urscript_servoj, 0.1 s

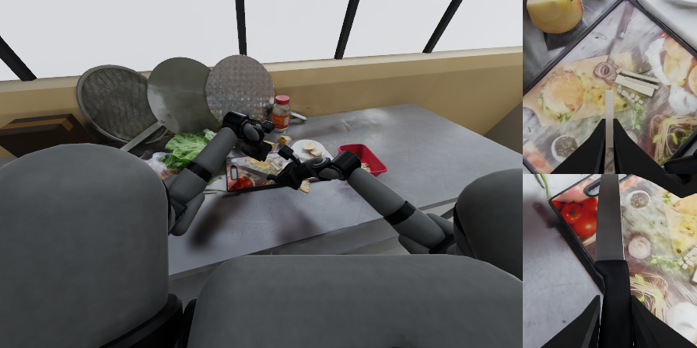R joints -9 38 -26 -127 15 52 -38, 492 -9 51, 27 71 -65, 90 -43 -10, 25. L joints -26 20 -25 -107 37 78 3, 583 50 86, 45 -31 -84, -58 -82 0, 6. Torso joints 635. Base. Camera 64 60 523, 69 0 -72, -1 -100 0
servoj([-0.1594, 0.6563, -0.4516, -2.2162, 0.2621, 0.9077, -0.6661]) # right
rq_move(184) # right
servoj([-0.4587, 0.3408, -0.4347, -1.8739, 0.6376, 1.3670, 0.0455]) # left
rq_move(238) # left
set_torso([0.635])
set_base([0.000, 0.000, 0.0000])

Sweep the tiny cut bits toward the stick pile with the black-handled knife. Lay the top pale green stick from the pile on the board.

servoj([-0.2399, 0.6686, -0.4956, -2.1155, 0.2096, 0.7831, -0.8081]) # right
rq_move(255) # right
servoj([-0.4333, 0.3705, -0.4241, -1.9166, 0.6476, 1.3689, 0.0508]) # left
rq_move(243) # left
